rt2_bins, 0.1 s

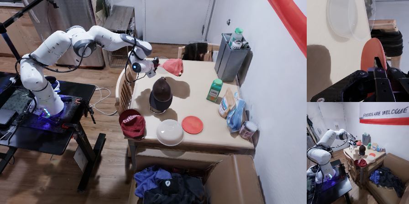R 651 535 189, 32 79 -52, 18 49 85, 2. Camera 825 -733 1253, -10 63 -77, 98 18 1

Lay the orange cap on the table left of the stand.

0 128 128 120 128 128 128 255
